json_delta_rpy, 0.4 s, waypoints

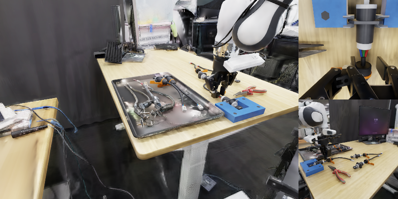R 480 -85 26, 3 -9 -100, 37 93 -7, 40. Camera 206 534 346, 66 -58 -48, -67 -74 -3

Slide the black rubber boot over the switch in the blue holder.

{"arm": {"position": {"x": -1.8, "y": 1.1, "z": 58.4}, "rotation": {"roll": -0.9, "pitch": -2.8, "yaw": 1.1}, "grip": 0.44}}
